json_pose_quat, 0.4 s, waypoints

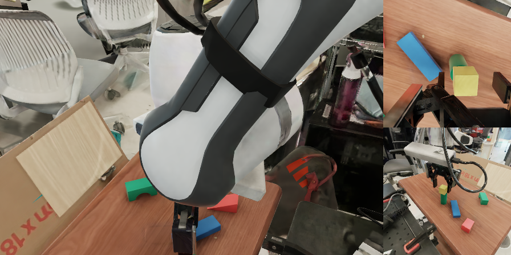R 470 -20 86, -1 1 -100, -37 93 1, 65. Camera 284 324 574, 38 -72 -58, -89 -46 0
{"arm": {"position": [0.470, -0.020, 0.086], "rotation": [0.003, 0.189, -0.982, -0.005], "gripper": 0.065}}

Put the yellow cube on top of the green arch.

{"arm": {"position": [0.476, -0.023, 0.078], "rotation": [0.003, 0.191, -0.982, 0.001], "gripper": 0.013}}
